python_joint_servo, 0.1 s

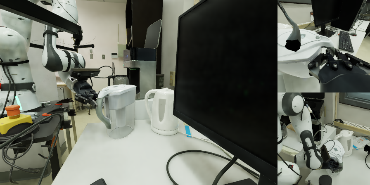R joints 12 17 -28 -159 -138 124 2, 377 -260 63, 48 -77 -41, -84 -54 3, 27. Camera 364 -817 221, 34 92 -19, 94 -34 0
arm.servo_j([0.215, 0.300, -0.489, -2.779, -2.415, 2.169, 0.041])
arm.gripper.move(0.027)

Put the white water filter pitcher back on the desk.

arm.servo_j([0.194, 0.297, -0.464, -2.770, -2.429, 2.177, 0.064])
arm.gripper.move(0.000)
